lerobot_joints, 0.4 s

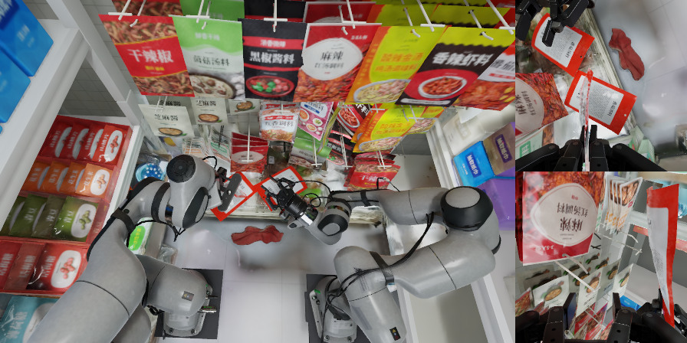R joints -68 61 52 -157 98 113 -35, 386 -6 350, 51 79 33, -80 58 -16, 45. L joints -17 -51 -3 -170 -5 136 99, 327 161 411, 27 -13 -95, -87 40 -30, 6. Camera -37 23 1277, 45 1 -89, 4 -100 1
{"right_j1.pos": -67.7, "right_j2.pos": 61.1, "right_j3.pos": 52.3, "right_j4.pos": -156.8, "right_j5.pos": 98.2, "right_j6.pos": 112.7, "right_j7.pos": -34.6, "right_grip.pos": 51, "left_j1.pos": -17.0, "left_j2.pos": -51.0, "left_j3.pos": -2.8, "left_j4.pos": -170.0, "left_j5.pos": -5.0, "left_j6.pos": 136.3, "left_j7.pos": 98.5, "left_grip.pos": 7}

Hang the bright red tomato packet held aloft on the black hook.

{"right_j1.pos": -71.9, "right_j2.pos": 52.0, "right_j3.pos": 57.6, "right_j4.pos": -165.5, "right_j5.pos": 95.8, "right_j6.pos": 115.8, "right_j7.pos": -35.0, "right_grip.pos": 50, "left_j1.pos": -17.0, "left_j2.pos": -51.0, "left_j3.pos": -2.8, "left_j4.pos": -170.0, "left_j5.pos": -5.0, "left_j6.pos": 136.3, "left_j7.pos": 98.5, "left_grip.pos": 0}
